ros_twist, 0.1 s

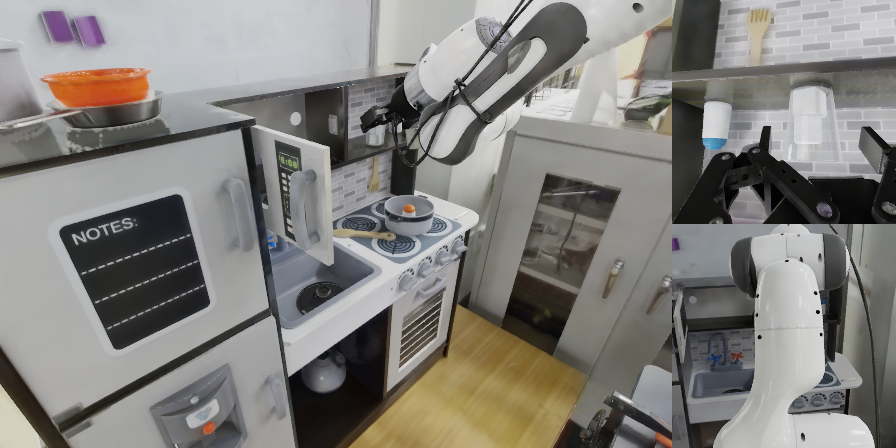R 784 -171 257, 82 -19 -54, 22 98 -2, 79. Camera 238 455 458, 65 -58 -49, -68 -74 -3

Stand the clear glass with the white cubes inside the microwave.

twist: {linear: {x: -0.003, y: 0.000, z: 0.004}, angular: {x: 0.00, y: 0.00, z: 0.00}}
gripper: {position: 0.079}
